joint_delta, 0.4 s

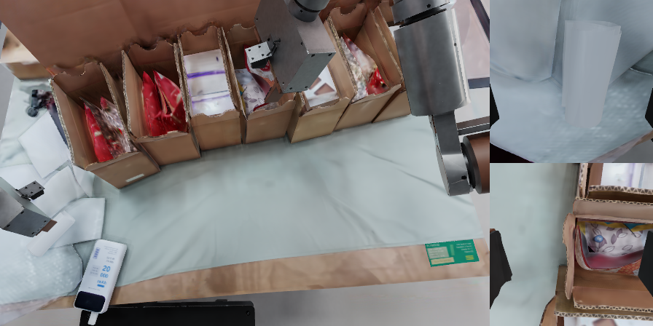R joints -29 67 70 -66 54 117 -76, 560 -250 283, -9 26 -96, 96 28 -1, 66. L joints -106 -103 123 -109 0 134 -11, 358 231 104, -9 6 -99, -59 -80 0, 72. Camera 256 -203 732, 31 -1 -95, -2 -100 1

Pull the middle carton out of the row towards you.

R496495438483431488499463 L466506565614458504421493
